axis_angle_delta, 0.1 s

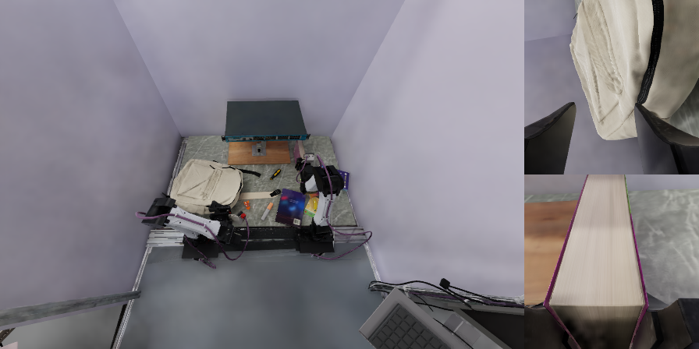R 469 -275 83, 100 0 -4, -1 -100 -3, 28. L 118 220 154, 90 5 -43, -43 -10 -90, 55. Camera -180 12 975, 51 -3 -86, -2 -100 3

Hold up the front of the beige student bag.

right position: -1.1 -0.3 -3.3; rotation: -0.29 0.94 -0.18 4.6; gripper: 0.0
left position: 0.0 0.0 0.0; rotation: -0.98 0.22 -0.01 0.1; gripper: 5.6
